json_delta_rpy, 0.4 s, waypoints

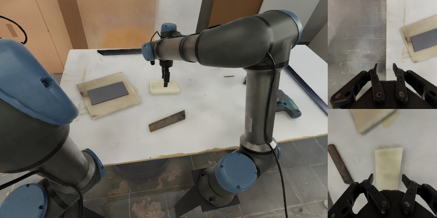R 593 -194 49, -20 2 -98, 98 -8 -21, 88. L 449 433 206, 17 0 -99, 0 -100 0, 50. Camera -116 7 748, 58 -18 -79, -18 -98 9

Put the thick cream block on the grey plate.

{"right": {"position": {"x": -2.9, "y": 0.7, "z": -19.4}, "rotation": {"roll": -0.1, "pitch": -0.3, "yaw": -0.4}}, "left": {"position": {"x": 0.2, "y": -0.2, "z": 0.0}, "rotation": {"roll": 0.0, "pitch": 0.1, "yaw": 0.0}}}
